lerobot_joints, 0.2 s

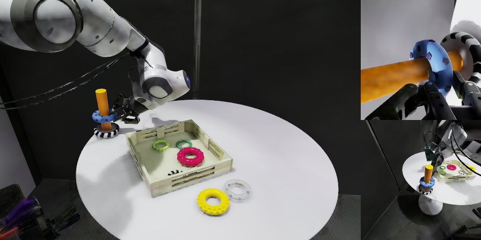R joints 12 57 -1 -75 53 94 134, 570 319 85, -50 71 -50, 28 -42 -86, 29. Camera 183 -484 522, 60 64 -47, 73 -68 0
{"j1.pos": 11.5, "j2.pos": 57.3, "j3.pos": -0.6, "j4.pos": -75.5, "j5.pos": 53.3, "j6.pos": 94.2, "j7.pos": 133.6, "grip.pos": 33}

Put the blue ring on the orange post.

{"j1.pos": 11.7, "j2.pos": 60.1, "j3.pos": -0.2, "j4.pos": -73.3, "j5.pos": 53.3, "j6.pos": 95.2, "j7.pos": 131.4, "grip.pos": 9}
